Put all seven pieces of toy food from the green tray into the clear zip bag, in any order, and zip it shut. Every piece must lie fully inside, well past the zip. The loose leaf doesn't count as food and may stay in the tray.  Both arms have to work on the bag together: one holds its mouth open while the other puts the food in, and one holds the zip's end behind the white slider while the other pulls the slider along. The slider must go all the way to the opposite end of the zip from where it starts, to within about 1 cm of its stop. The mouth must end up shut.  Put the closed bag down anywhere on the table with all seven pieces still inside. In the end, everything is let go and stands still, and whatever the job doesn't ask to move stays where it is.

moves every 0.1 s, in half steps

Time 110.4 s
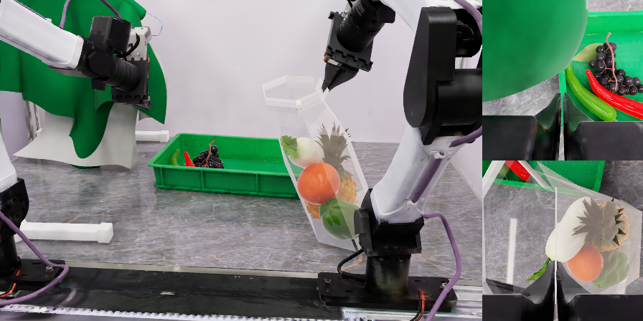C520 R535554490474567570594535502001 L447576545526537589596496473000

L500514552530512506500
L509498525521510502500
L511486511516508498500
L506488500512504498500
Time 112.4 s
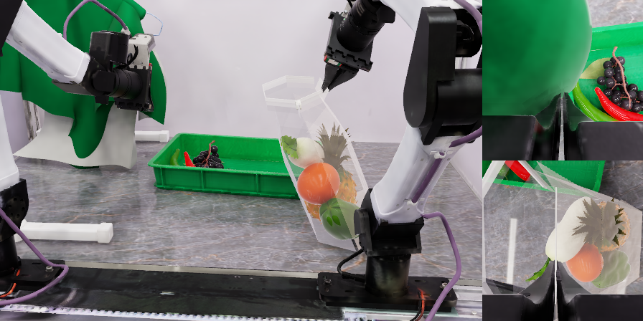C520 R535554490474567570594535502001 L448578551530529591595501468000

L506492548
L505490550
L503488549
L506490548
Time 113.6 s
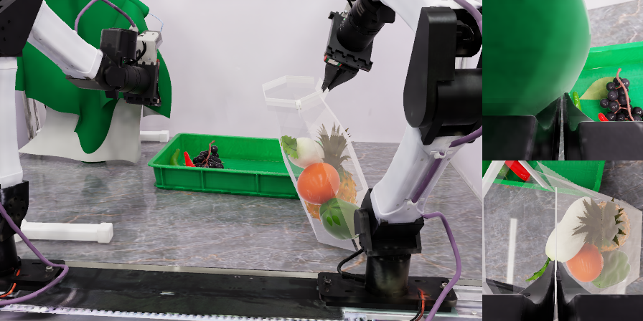C520 R535554490474567570594535502001 L450577562531528591595500468000

L496496516
L494502508
L495506502
L498506499
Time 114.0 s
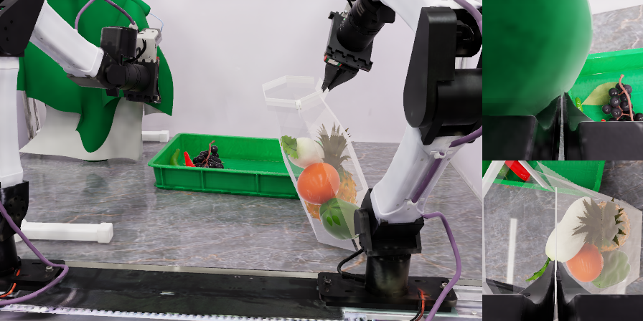C520 R535554490474567570594535502001 L450577563530527591595501469000

L498506499
L500504500
hold
hold
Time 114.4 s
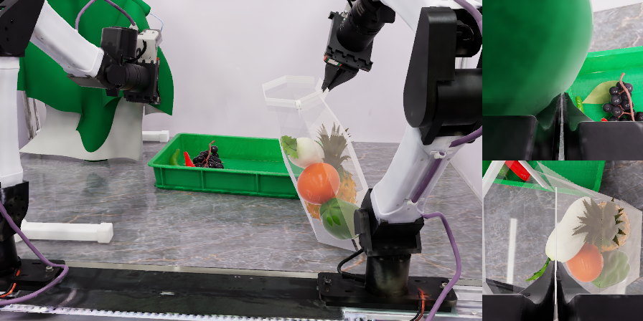C520 R535554490474567570594535502001 L450577563530528591595501469000

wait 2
L500500506
L501500513
L502498522
L499500528
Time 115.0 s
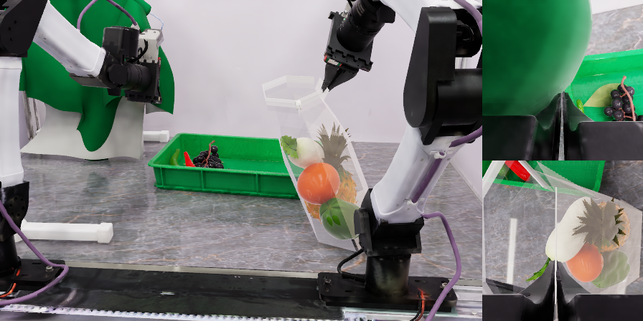C520 R535554490474567570594535502001 L450577566530528591595501469000

L499498528
L498500525
L498500506
L500500485
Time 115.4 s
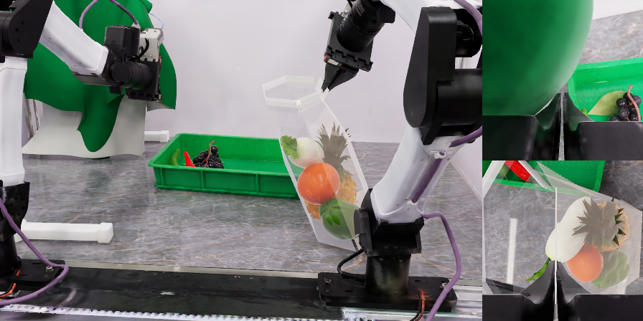C520 R535554490474567570594535502001 L450577569529528592595501470000

L503500462
L501500444
L501498431
L500484426505502498500
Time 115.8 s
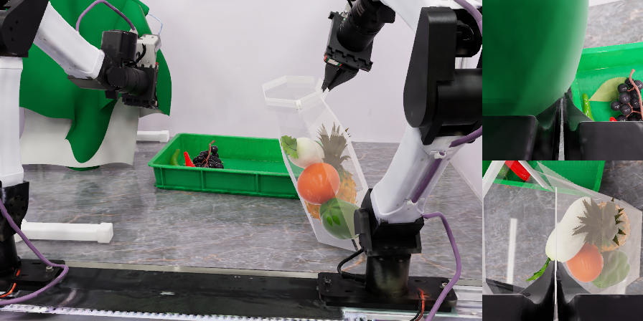C520 R535554490474567570594535502001 L448580564529531591595502469000

L506476433506502496500
L507478442506502496500
L505482461506500496500
L504488474506500496500
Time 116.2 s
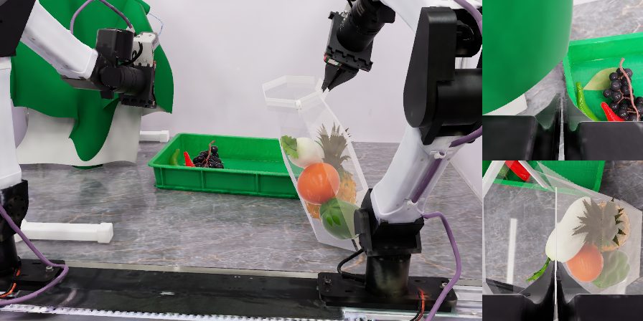C520 R535554490474567570594535502001 L448578558529530591595502468000

L506492481504500495500
L507492483504500495500
L507490483504500495500
L507488483504500495500
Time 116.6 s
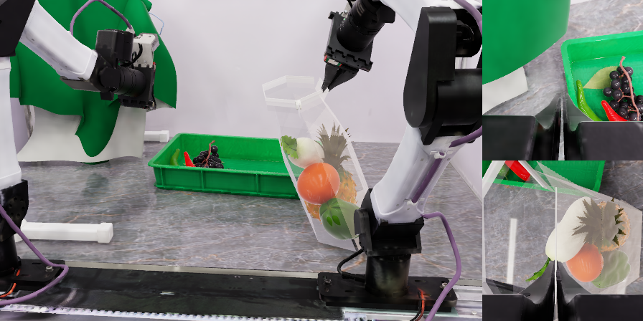C520 R535554490474567570594535502001 L448579557529530591595502469000

L506488485504500495500
L504486491504500495500
L501490498
hold
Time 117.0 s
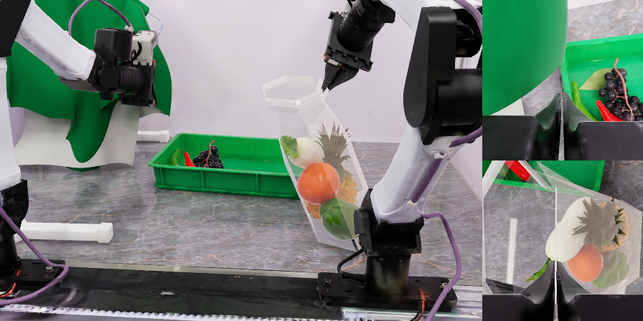C520 R535554490474567570594535502001 L449576556530527591595501468000

L500504500
L500508500
L500508500
L500508500
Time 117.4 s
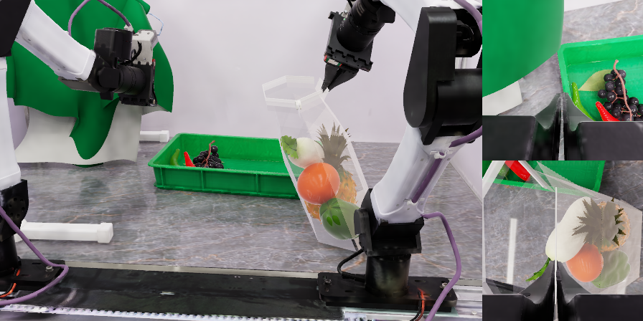C520 R535554490474567570594535502001 L449576556530527591595501469000

L500508500
L500506500
L500506500
L500506500
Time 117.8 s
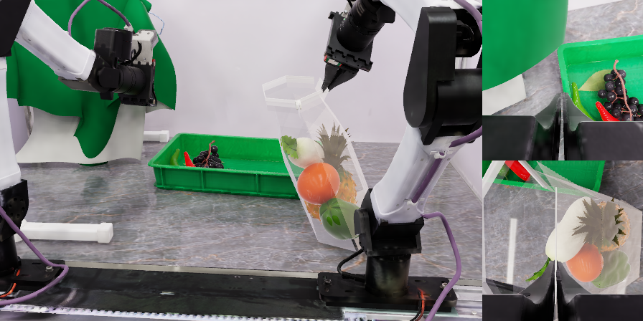C520 R535554490474567570594535502001 L449576556530527591595501469000

L500506500
L500506500
L500506500
L500506500
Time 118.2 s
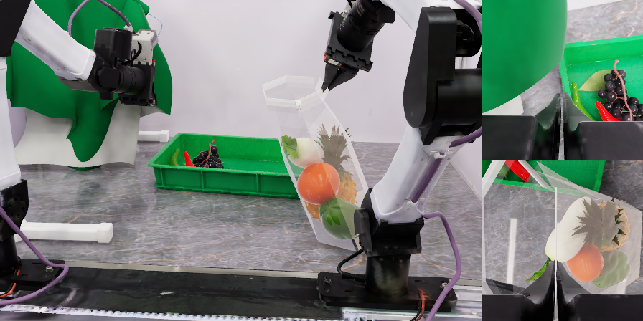C520 R535554490474567570594535502001 L449576556530527591595501469000

L500506500
L500506500
L500506500
L500506500
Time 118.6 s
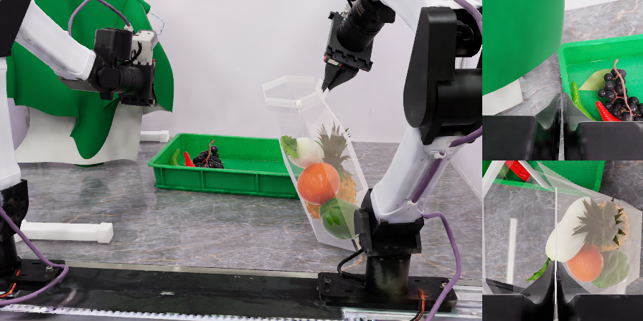C520 R535554490474567570594535502001 L449576555530527591595501469000

L500504500
hold
hold
hold
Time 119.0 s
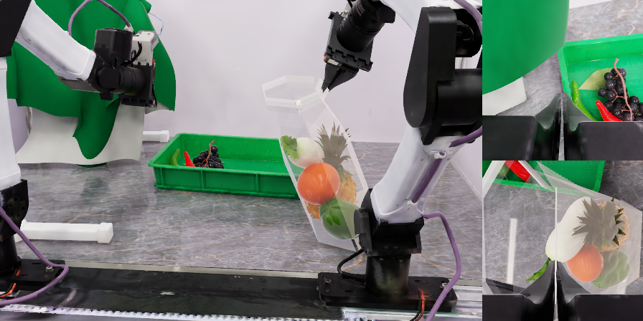C520 R535554490474567570594535502001 L449577555530528591595501469000

hold
hold
hold
hold
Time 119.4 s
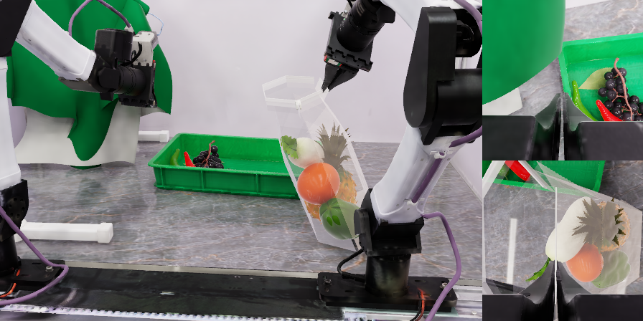C520 R535554490474567570594535502001 L449577555530528591595501469000

hold
hold
hold
hold
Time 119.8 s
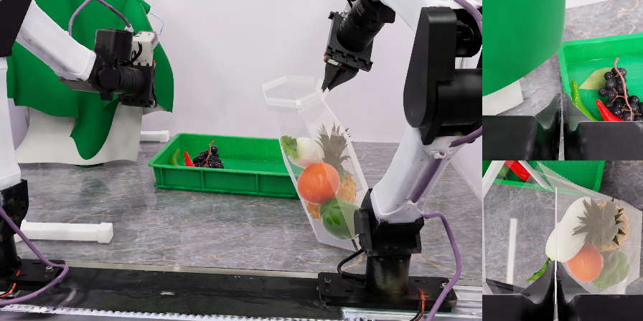C520 R535554490474567570594535502001 L449577555530528591595501469000

hold
hold
hold
hold
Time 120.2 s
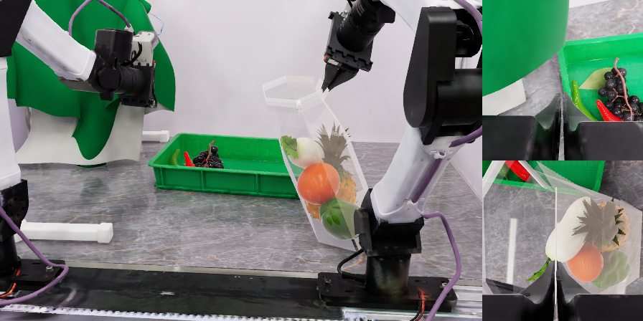C520 R535554490474567570594535502001 L449577555530528591595501469000

hold
hold
hold
hold
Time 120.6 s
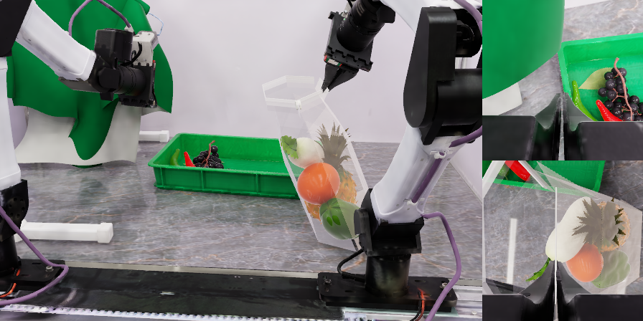C520 R535554490474567570594535502001 L449577555530528591595501469000

hold
hold
hold
hold
hold
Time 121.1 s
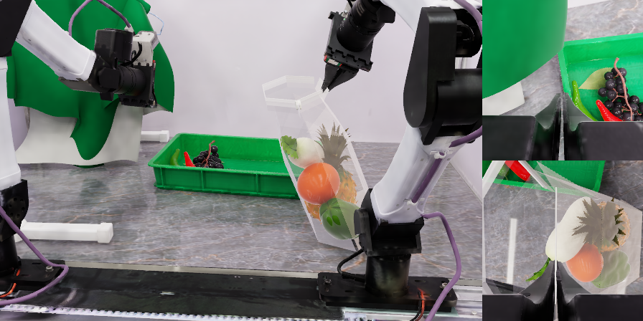C520 R535554490474567570594535502001 L449577555530528591595501469000

hold
hold
hold
hold
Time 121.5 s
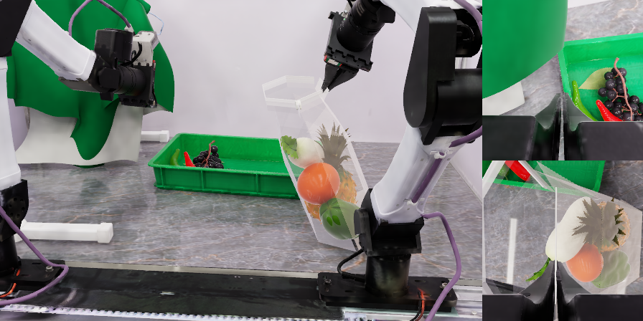C520 R535554490474567570594535502001 L449577555530528591595501469000

hold
hold
hold
hold
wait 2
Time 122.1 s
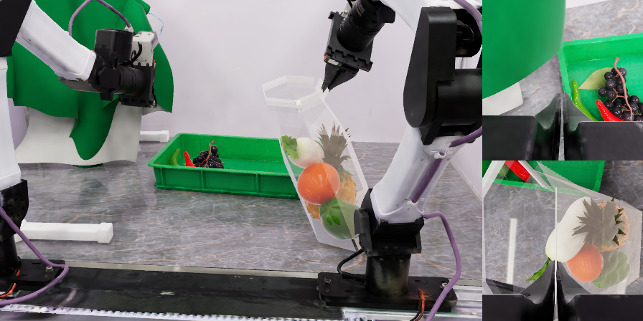C520 R535554490474567570594535502001 L449577555530528591595501469000

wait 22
L501506492495498502500
L505512483489498506500
L518530466472496514514
L533544453457494521509
L554552459443490528540
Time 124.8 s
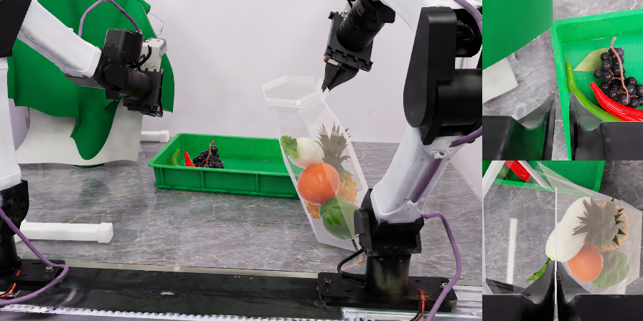C520 R535554490474567570594535502001 L451581552528538588595503468011

L567564469432484534540
L573590485420480541540
L572612489412478546540
L557608493419480544532
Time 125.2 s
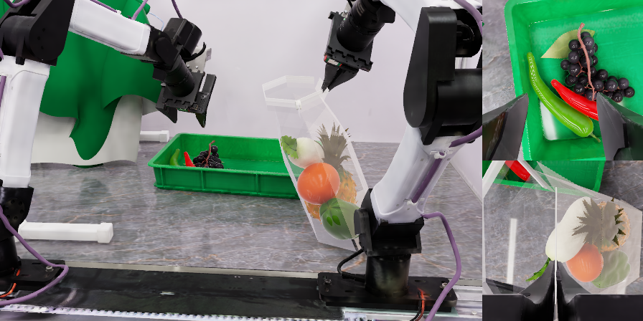C520 R535554490474567570594535502001 L471590555517568571595508470072

L545592497427480541520
L515564485443484533500
L500538478459486526500
L477522462469490522500
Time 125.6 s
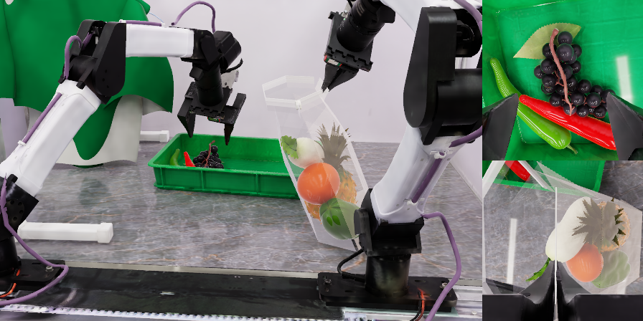C520 R535554490474567570594535502001 L479600559504584554596512473083

L474504463480494516500
L478500469486496512500
L483500478492496510500
L487496484495496507500
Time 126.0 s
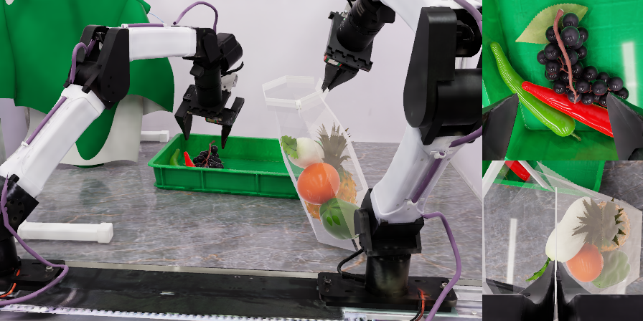C520 R535554490474567570594535502001 L477601556500587549595515473083

L492494488498498506500
L495498491
L498496495
L498496499
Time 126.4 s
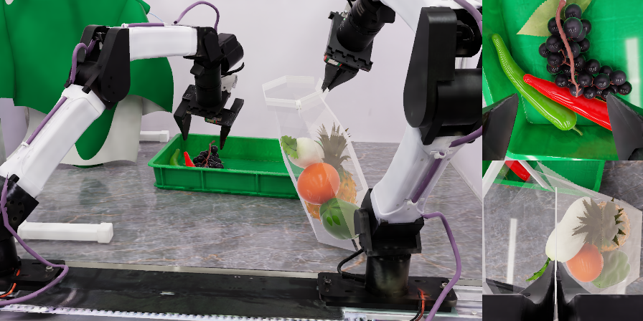C520 R535554490474567570594535502001 L477601555498588547595516474083

L499496502
hold
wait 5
L499512508500496496500
L499522513499492493500
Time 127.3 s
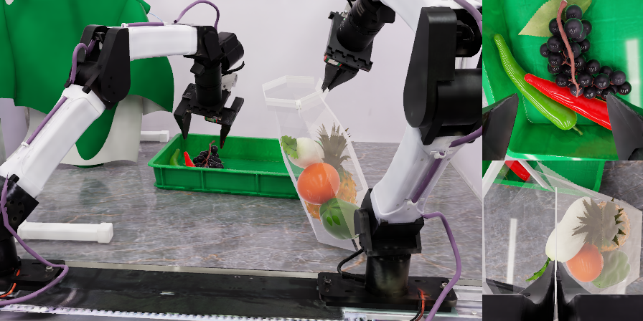C520 R535554490474567570594535502001 L477600555498588548595516474083

L499546528496486488500
L501568535495482485500
L497580538493484486500
L495574537494488489500
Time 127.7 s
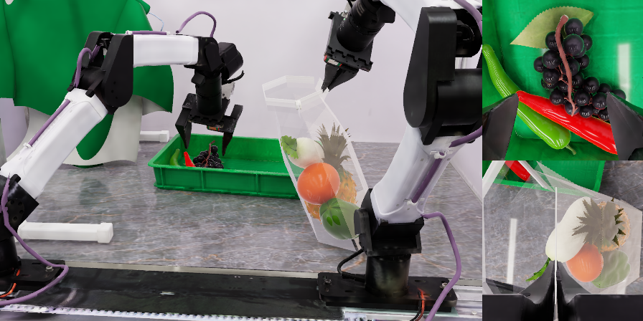C520 R535554490474567570594535502001 L477606558498588547597513480083

L500556532498492490500
L507542531499496491500
L510532528501500492500
L507532529501500492500
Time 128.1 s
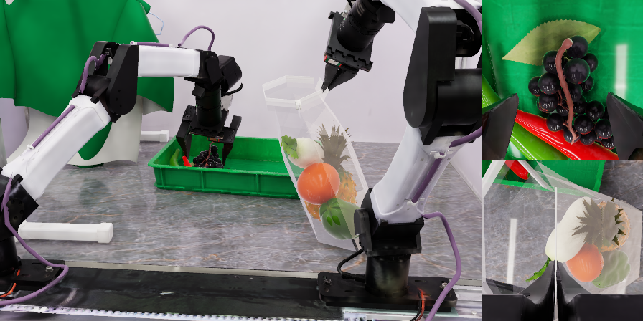C520 R535554490474567570594535502001 L477615561498589546598512483083

L502522522500500494500
L501510518500500494500
L500502515500500494460
L503496514500500494460
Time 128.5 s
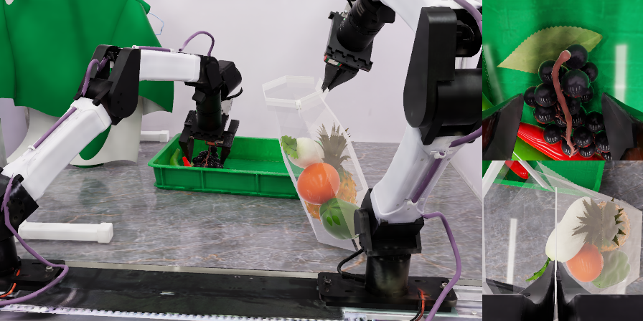C520 R535554490474567570594535502001 L477617562498589546598511483072

L502498512500502494460
L500500511500502496460
L498502506499500497460
L498502506499500497460
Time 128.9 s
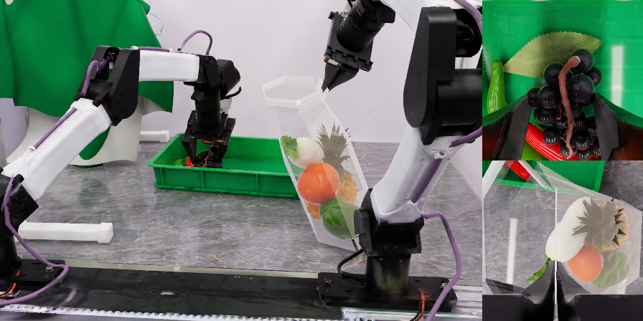C520 R535554490474567570594535502001 L477617564499589546598509484057

hold
hold
hold
hold
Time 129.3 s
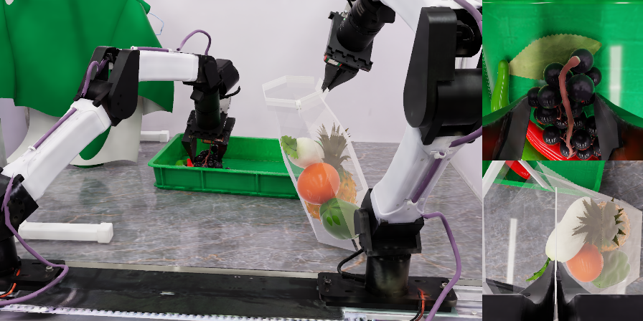C520 R535554490474567570594535502001 L477617564500589546598508484057

hold
hold
L502488496
L500476494
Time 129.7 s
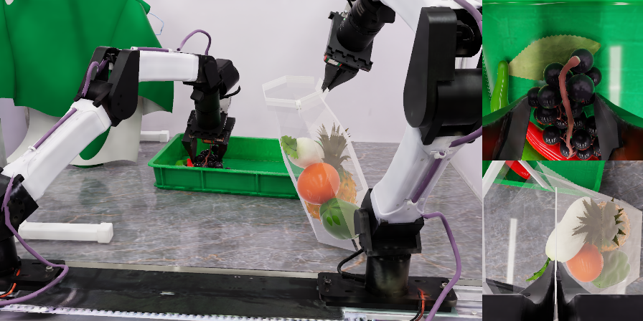C520 R535554490474567570594535502001 L477617564500589546598508484057

L501448477
L500424459
L499402439
L500372426503502499490
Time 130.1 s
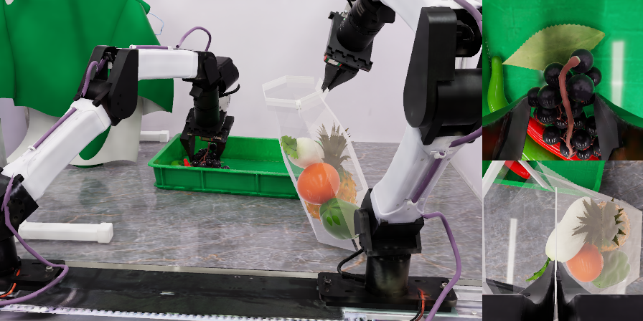C520 R535554490474567570594535502001 L476614561499590543598510483057

L504342406510514491490
L507330395517526485490
L511330390522538479490
L524332402529548473490
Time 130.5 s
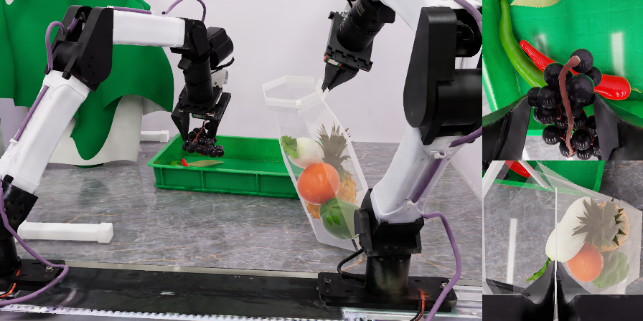C520 R535554490474567570594535502001 L475594545507589545596506473057

L536344409529554471490
L540360404529558473490
L546370400526560474490
L546374394523560475490
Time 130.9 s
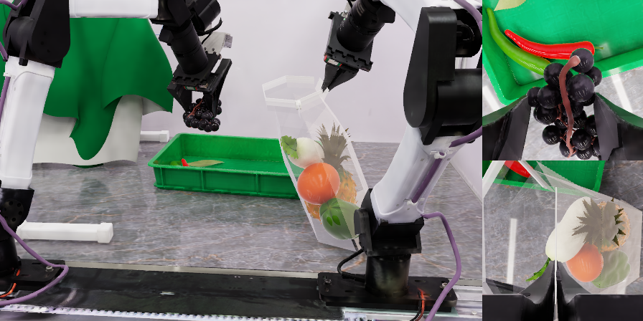C520 R535554490474567570594535502001 L479575532529581550587500450057

L552374392523560475490
L554374390523558475490
L558380387521556476490
L560384386520552478490
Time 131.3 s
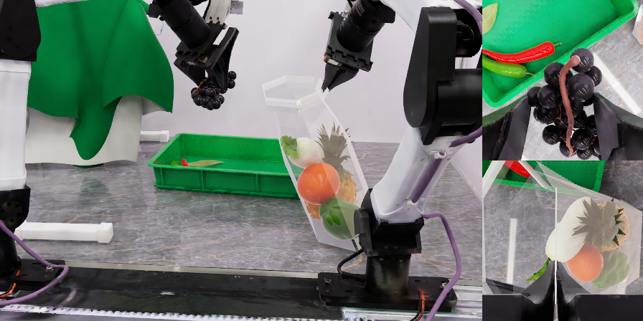C520 R535554490474567570594535502001 L487558517550573547570497429057

L568388388517548481490
L572382389517544481490
L585388399514536482490
L593412411511528485490
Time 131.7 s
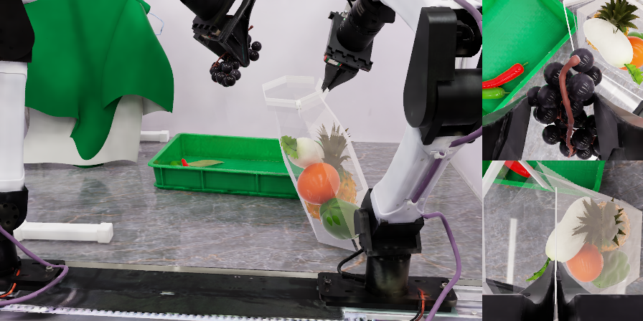C520 R535554490474567570594535502001 L500541502567563540553498415057

L596464440505516493490
L594510467501508503490
L585534488498500506490
L581530497498496504490
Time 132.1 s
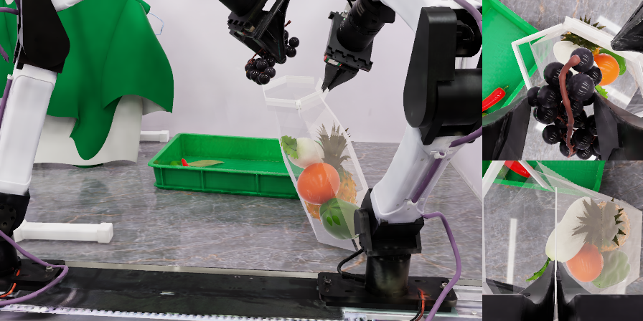C520 R535554490474567570594535502001 L516542497570563535546499411057

L564512496498494499490
L550498490500494496490
L524488488500494496490
L506484490500496496490
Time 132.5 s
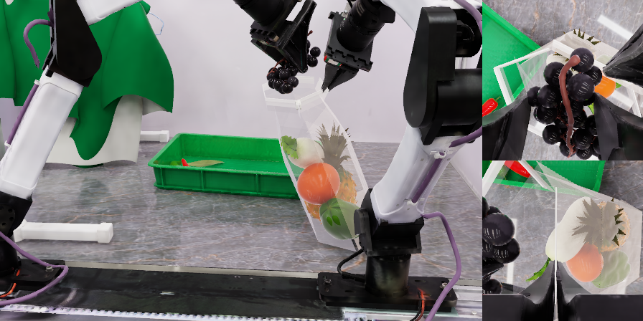C520 R535554490474567570594535502001 L524545498569563536547499412057

L500482489500496496490
L499484491
L501486492
L501484492500498494490
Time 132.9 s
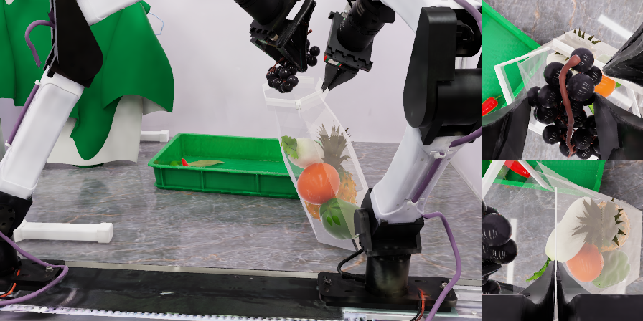C520 R535554490474567570594535502001 L524545497568564536548499412057

L503486493
L503486493
L502486494
L499488497
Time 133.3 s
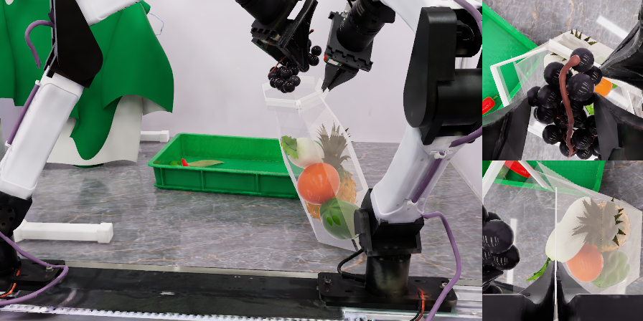C520 R535554490474567570594535502001 L524544496569563536548498412057

L497488501
L496490500
L496486500
L496486500
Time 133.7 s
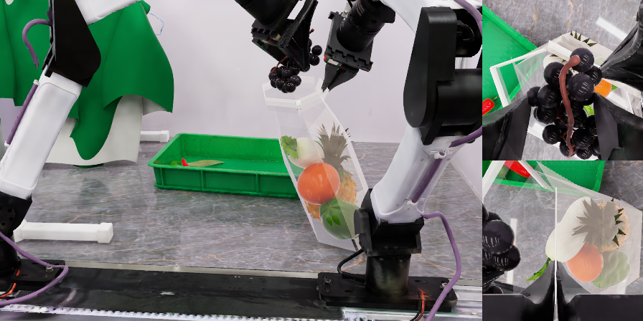C520 R535554490474567570594535502001 L525544496569562536548498412057

L496490500
hold
L499504502
L501506503
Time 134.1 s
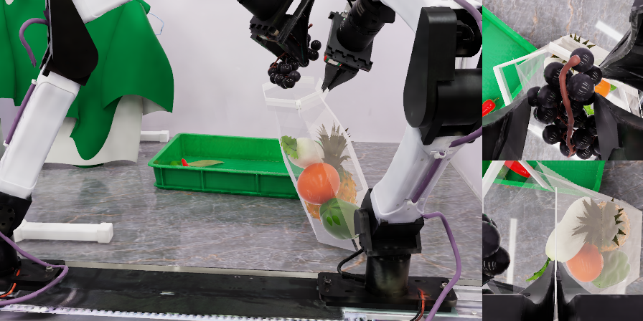C520 R535554490474567570594535502001 L524542496570561537548498412057

L501508503
L501506503
L499506502
L500506500
L500506500
L500506500
L500506500
L502516501
L502526501
L501548503
L498548506
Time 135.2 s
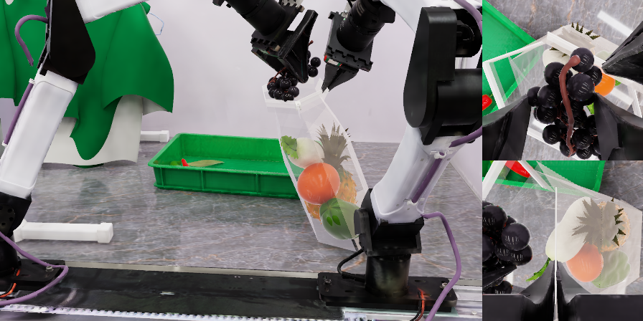C520 R535554490474567570594535502001 L524551496566566535548498412057

L500538506504500491490
L504524506507500488490
L503522503507500488490
L502534501503500493490
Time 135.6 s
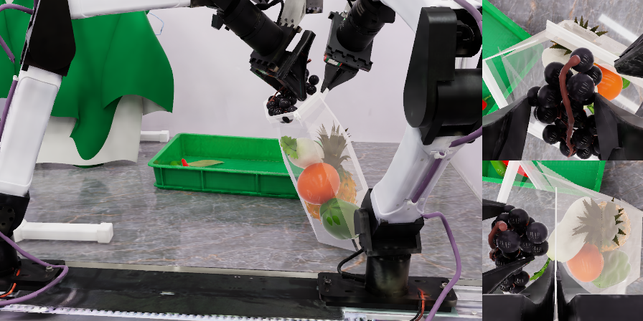C520 R535554490474567570594535502001 L524558497569563537549498413057

L501536498
L499542497
L499544497
L499544497498502506490
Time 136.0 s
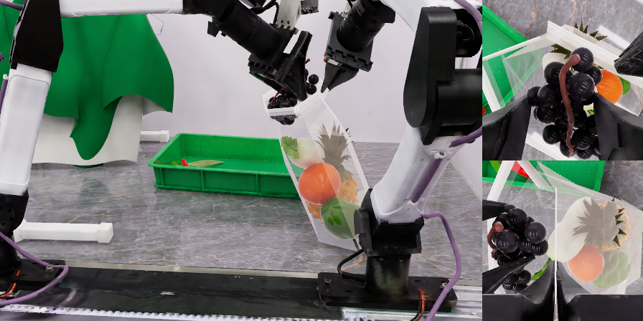C520 R535554490474567570594535502001 L524558497572558539549498413057

L497544497496502509520
L497544497495502511520
L496544494495502511519
L498540495495502511500
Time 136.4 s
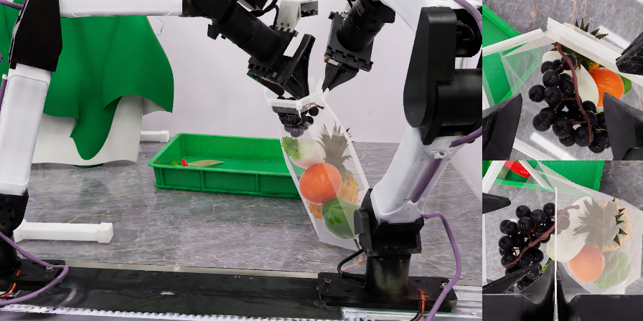C520 R536554490474567570594534502001 L524559497572558539549498413075

L497536497496502509500
L500526500498502506500
L500516500
L498494499
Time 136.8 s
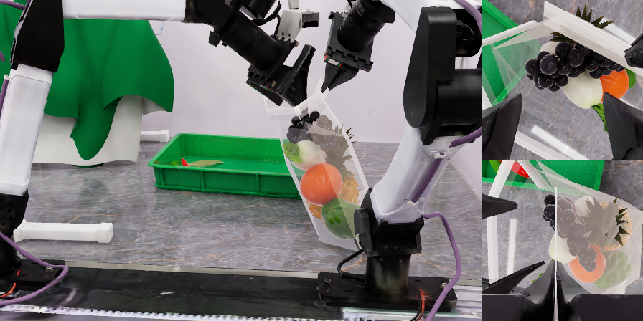C520 R536554490474567570594534502001 L523563496569562537548498413075

L497474501
L484440502
L472404506
L440386510501510498500
